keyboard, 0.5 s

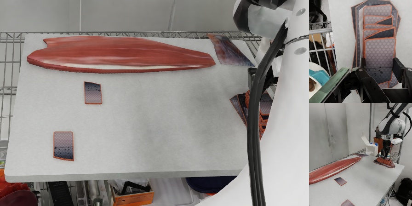R 365 649 815, 0 100 0, -99 0 -10, 45. Camera 744, 8 64 76, 99 -13 0

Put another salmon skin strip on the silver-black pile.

> a16 r24 w1 z16
